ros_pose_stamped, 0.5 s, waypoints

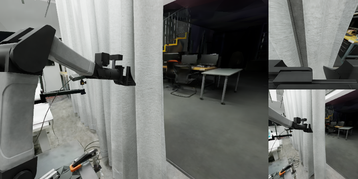R 509 209 261, 98 0 -19, 1 -100 1, 74. Camera 102 -332 408, 61 75 -26, 77 -64 -3
pose: {position: {x: 0.5093, y: 0.2085, z: 0.2611}, orientation: {x: 0.771, y: 0.006, z: 0.636, w: 0.003}}
gripper: {position: 0.0736}

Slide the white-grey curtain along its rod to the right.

pose: {position: {x: 0.5774, y: 0.2094, z: 0.2616}, orientation: {x: 0.769, y: 0.003, z: 0.639, w: 0.005}}
